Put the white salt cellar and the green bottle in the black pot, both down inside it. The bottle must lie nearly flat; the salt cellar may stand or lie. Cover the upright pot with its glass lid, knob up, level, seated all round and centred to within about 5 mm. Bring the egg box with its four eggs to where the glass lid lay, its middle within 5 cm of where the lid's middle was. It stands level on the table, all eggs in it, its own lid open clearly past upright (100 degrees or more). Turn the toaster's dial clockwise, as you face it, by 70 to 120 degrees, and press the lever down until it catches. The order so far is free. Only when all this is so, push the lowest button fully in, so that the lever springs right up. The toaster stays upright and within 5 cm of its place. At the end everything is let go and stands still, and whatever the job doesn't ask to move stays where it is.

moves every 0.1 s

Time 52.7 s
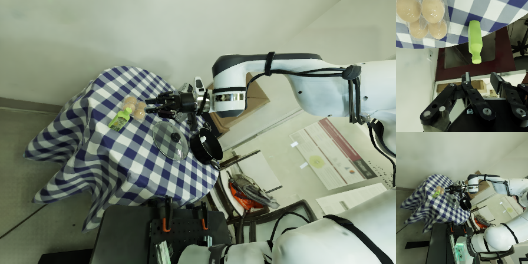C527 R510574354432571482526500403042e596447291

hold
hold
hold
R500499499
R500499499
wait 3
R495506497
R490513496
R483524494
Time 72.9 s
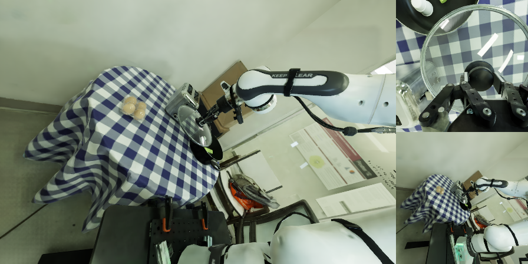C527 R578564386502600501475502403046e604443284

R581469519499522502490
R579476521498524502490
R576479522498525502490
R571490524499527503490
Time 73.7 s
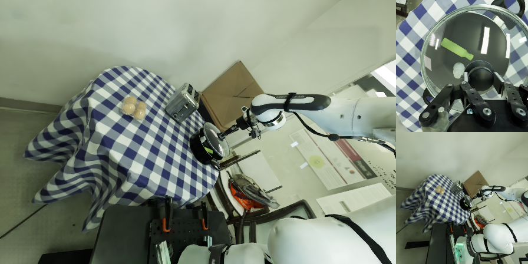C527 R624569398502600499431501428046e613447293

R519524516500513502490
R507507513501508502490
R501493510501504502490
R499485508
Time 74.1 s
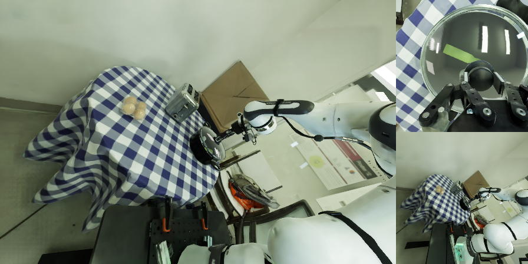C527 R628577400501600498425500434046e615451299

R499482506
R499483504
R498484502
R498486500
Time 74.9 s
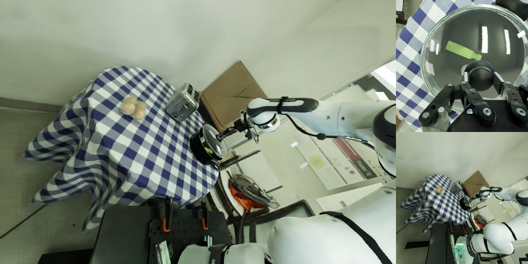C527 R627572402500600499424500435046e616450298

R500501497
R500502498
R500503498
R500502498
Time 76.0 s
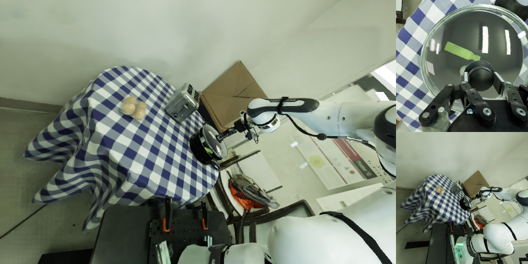C527 R627573401500600498424499435046e616450298

R501517499
R502521500
R502521502
R502520504
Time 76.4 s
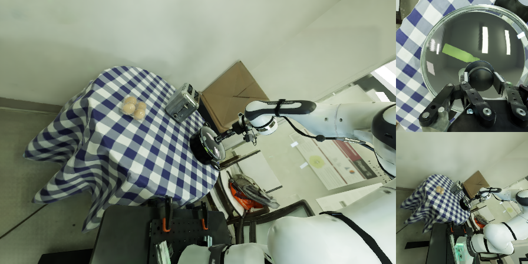C527 R627577399500600498424499435046e616451299

R502516505
R502513506
R503510506
R503507506
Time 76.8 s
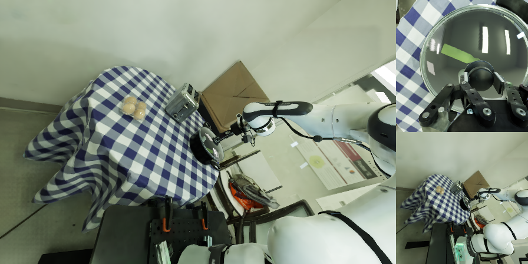C527 R627579400499600499424499435046e616451300

R503507505
R503507505
R503507505
R503507505
R503507505
R503506504
R502506504
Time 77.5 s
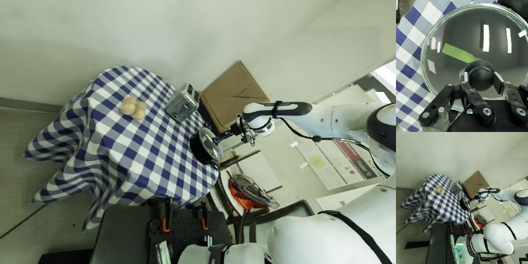C527 R628580400499600499424499435047e616452300

R502505503
R501503502
R500502501
R500502501
R500502501
R500502501
R500502501
R500502500
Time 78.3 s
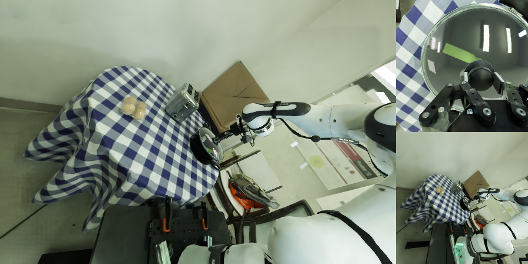C527 R628580401500600500424500435046e616452301

R500502500
R499502499
R499502499
R499502499
R499502498
R499502498
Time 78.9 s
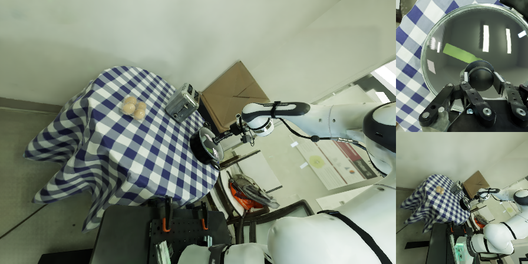C527 R628580401500600500425500434046e616452301

R499502498500500500520
R499502498500500500520
R499502498500500500520
R500500499500501500512
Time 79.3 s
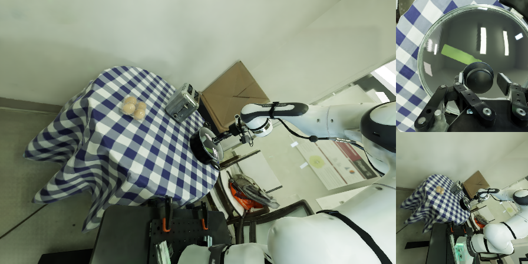C527 R628582401500600498425499434065e616453302

R501495501
R501492501
R501493500
R500494499
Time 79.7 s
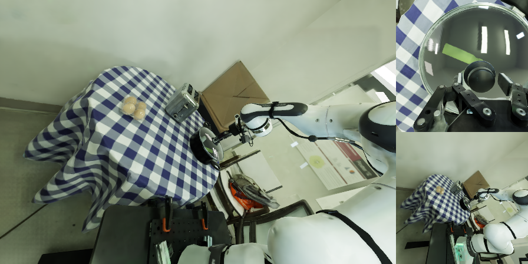C527 R628582402500600499424499434066e617453302

R500495497
R500496497
R500497496
R499499496
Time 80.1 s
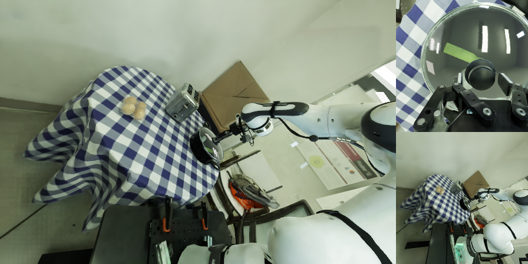C527 R628581402500600500424500435066e616453302

R499493495
R499487496
R493470494501501499500
R486455491503502498500
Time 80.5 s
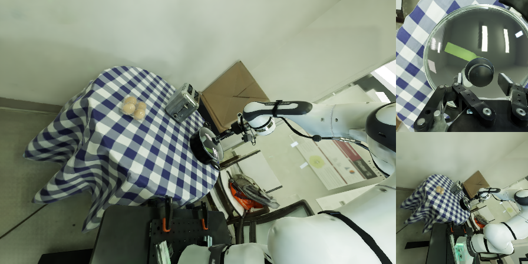C527 R628577402501600501424501436066e615451299

R464461480508506495494
R444472469513510492494
R431492472517512490493
R426508478519512490500
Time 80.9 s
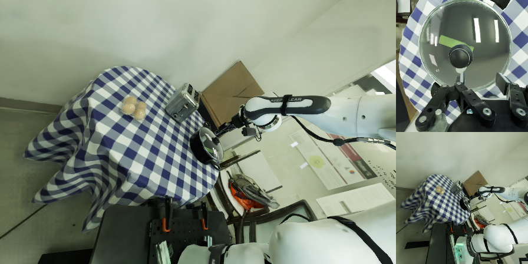C527 R613568398511599514419516444059e610445289

R431517490518512492495
R439522501517512493500
R444524512516512494495
R446526521516512494500
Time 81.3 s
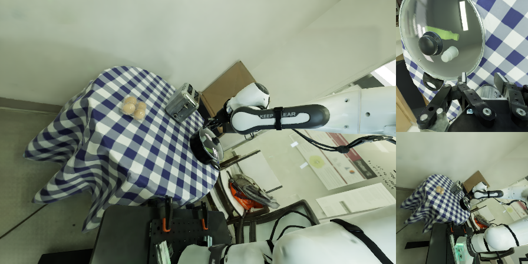C527 R593573396523593529415534459053e604444287

R441532528517512493494
R435535535518513492500
R431538539519514490488
R428540542519515489492
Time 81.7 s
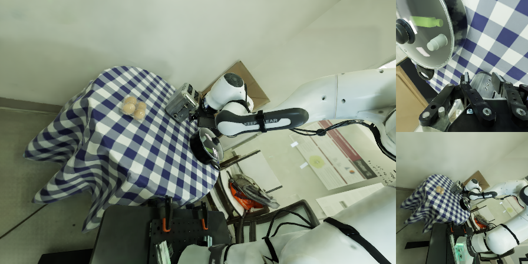C527 R574580400534584542414546477043e594450296

R429539543519514489494
R432539542519514489500
R448533537515511491500
R462528532511508492500
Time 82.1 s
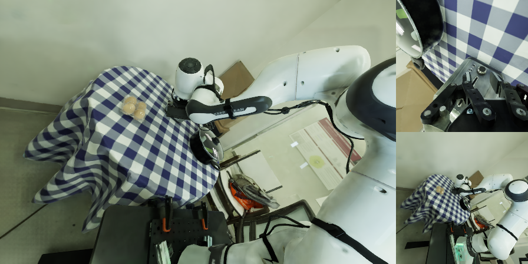C527 R554588407547572551417556497040e579461305

R481520526506505495500
R493513521504503497500
R500508515502501498500
R501506511
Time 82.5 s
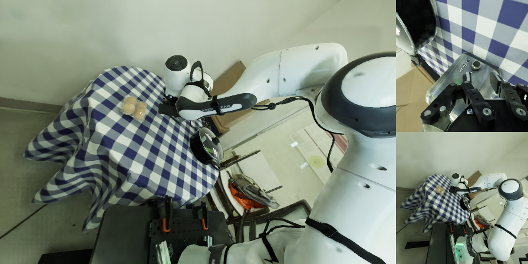C527 R551591411550569552418557502040e574466308

R500506507
R498507506
R499507505
R499506503
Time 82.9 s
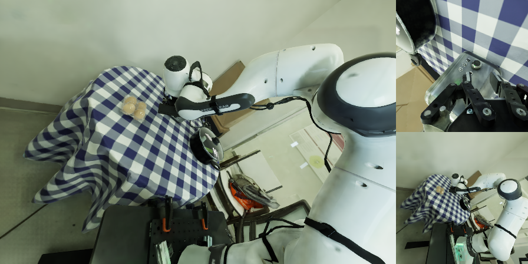C527 R551592412550569553419558502040e573467309

R499504502
hold
hold
R500498499
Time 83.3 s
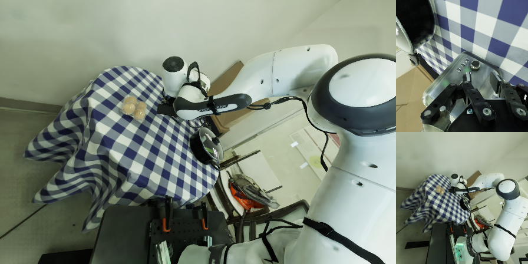C527 R551593413551568553419559502040e573469310

R500498499
R500498498
R500499498
R500499498
R501499498
R501499499
R501499499
R505504500499500494500
R509510501499500489500
R515523504498501480500
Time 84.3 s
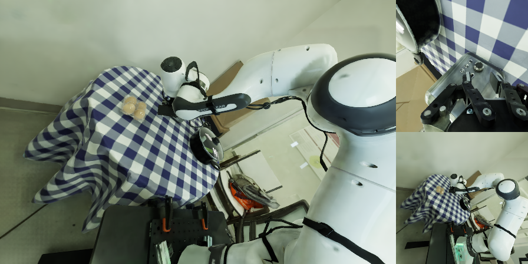C527 R554593412556565552423564502040e571470310

R519535509498500474500
R518538517498500475500
R516537525499500478500
R511527530500500486500
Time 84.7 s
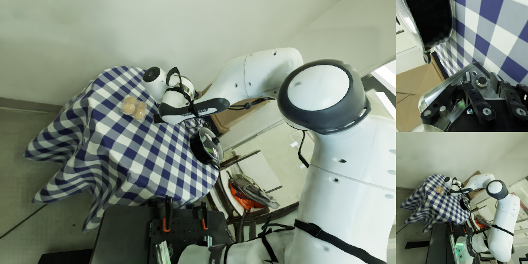C527 R560601413570552550441580500040e565481314

R506517532501499493500
R503508528501499497500
R501504522
R500503515
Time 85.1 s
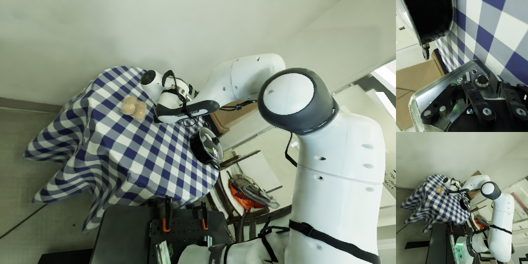C527 R561603420572548550444583500040e563487317

R500504509
R500506506
R501506505
R501506505500500500460
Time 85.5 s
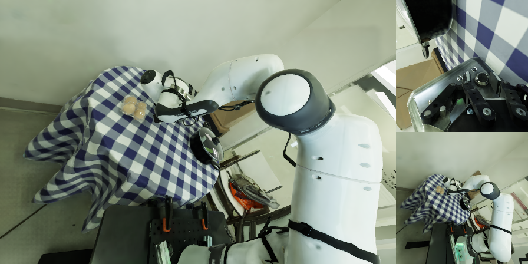C527 R561604421572548551444583500038e563488317

R501505504500500500460
R500503502500500500464
R501500502500500500474
R501499502500500500474
R501500502500500500474
R501500502
R501500502
R501500502
R501500502
R501500502
R501500502
R501500502
R501500502
R501500502
R501500502
R501500502
R501500501500500504490
R501500500501500508490
R501500499501500516490
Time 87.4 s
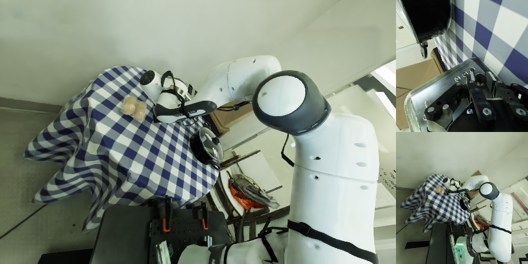C527 R561605421571548551444583500025e563489317

R500501497502500523490
R500501497502500529490
R500501497502500532490
R499501497502500533490
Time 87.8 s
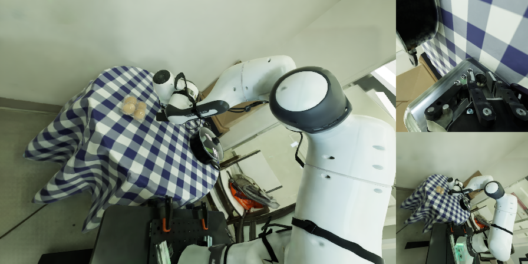C527 R560605421559562551427568502025e569482317

R499501497502500532490
R499501497502499531490
R499501497503499530490
R499501497503499530490
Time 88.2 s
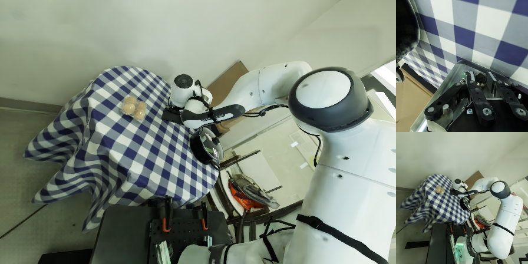C527 R560605421539576552410544503025e577475317

R499500497502499529490
R499500497502500529490
R499500497502500528490
R498500497502500528490
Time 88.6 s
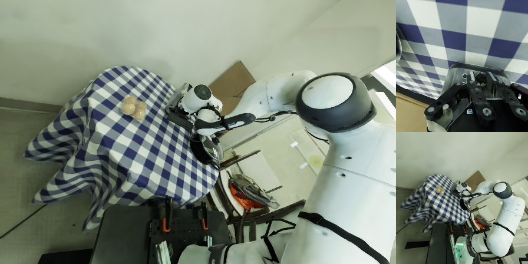C527 R560605421516583554402517503025e585472318

R498500497502500527490
R498500497501501526490
R498500497501501524490
R498500497500502523490
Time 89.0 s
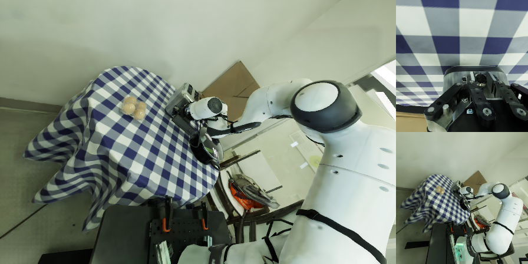C527 R559605421495582556400493501025e592474322

R498500497500502523490
R498500498499502524490
R498500498499502524490
R497499498500502525490
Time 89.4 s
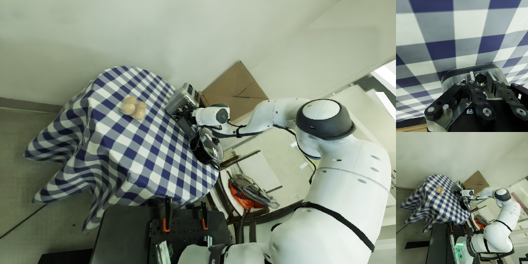C527 R559605421477579557404472500025e612479326

R497499498500503526490e594542503
R496500498500503520490e570534500
R497500498499503513490
R496500498500502506490
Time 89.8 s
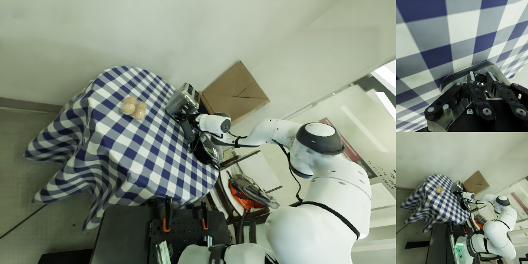C527 R559605421463573557411454501025e632488327

R497500498
R497500498
R497500498
R497500498
R497500498
R497500498
R497500498
R497500498
R497500498
R497500498
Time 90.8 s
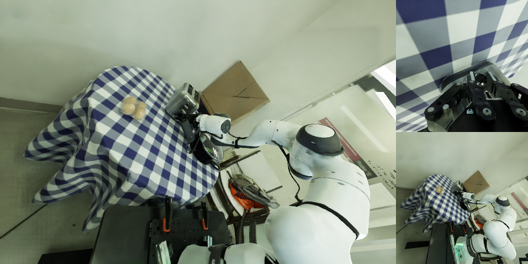C527 R559605421462573557412453501025e633489327

R497500498500502500514
R497500498500502500510
R497500498500502500510
R497500498
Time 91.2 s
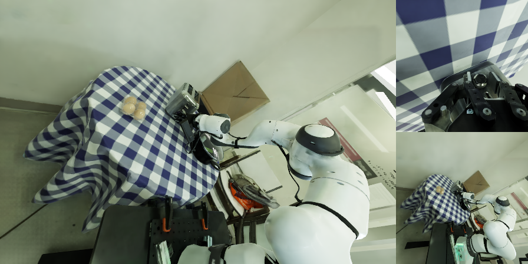C527 R559605421462573557412453502036e633489327

R497499497
R497498498
R497497498
R497497498
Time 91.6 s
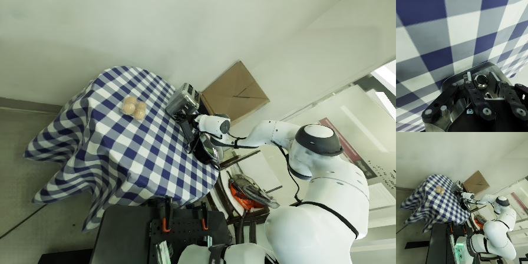C527 R559606421463573557412453503035e633490327

R497497498
R496496498
R496496498
R497493491
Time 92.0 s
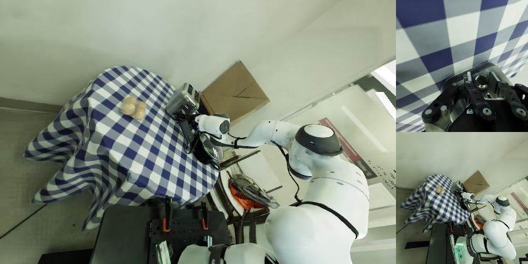C527 R559606421463573557412453504035e633489327

R498490485
R499480471500499497500
R501471458499500495500e507456474
R502462454497501488494e479433467
